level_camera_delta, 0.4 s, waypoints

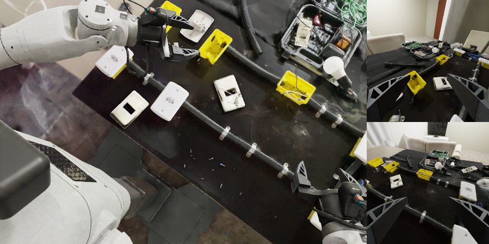R 336 636 36, 16 59 79, 98 0 -19, 89. L 25 634 397, 91 41 12, 17 -10 -98, 90. Camera 826, 0 97 24, 100 0 0

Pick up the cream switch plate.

R500500500500500500499 L488524500494495504500
